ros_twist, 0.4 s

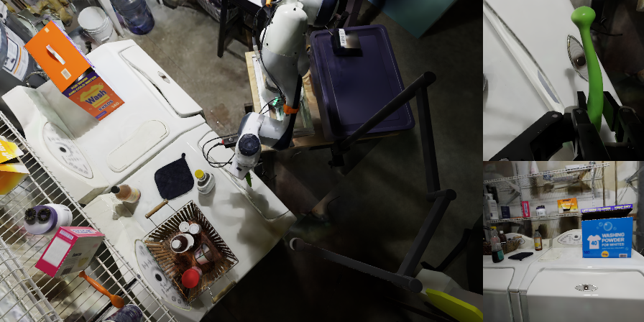R 216 410 95, 1 -3 -100, -100 -9 -1, 18. Camera 272 660 1192, -4 -25 -97, -99 14 0

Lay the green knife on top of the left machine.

twist: {linear: {x: -0.037, y: 0.103, z: -0.006}, angular: {x: 0.00, y: -0.01, z: 0.12}}
gripper: {position: 0.000}
